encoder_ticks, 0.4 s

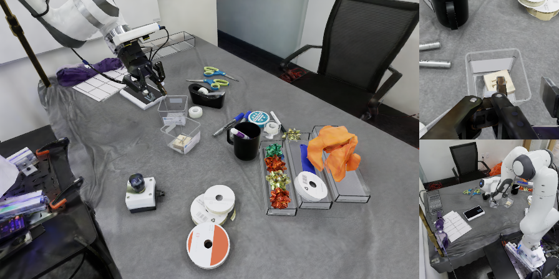R joints 6 14 5 -133 -64 123 -43, 505 -60 186, 12 -72 -68, -98 -18 2, 40. Camera 267 -716 612, 39 62 -68, 82 -58 -5
2113,2208,2106,529,1321,3451,1558,40

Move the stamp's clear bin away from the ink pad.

2116,2235,2104,526,1246,3466,1539,40
